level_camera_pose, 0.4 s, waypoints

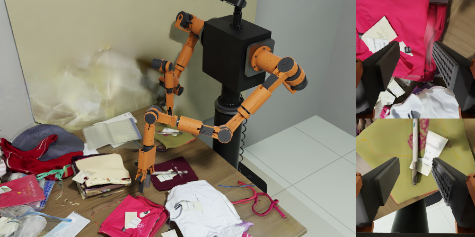R -44 1214 1762, 0 100 0, -5 0 100, 41. L -147 1196 1221, -11 97 -22, 45 24 86, 41. Camera 1321, 0 56 83, 100 0 0
R489804690500600500495500600041 L463799555489597478545524586041

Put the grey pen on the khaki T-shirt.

done
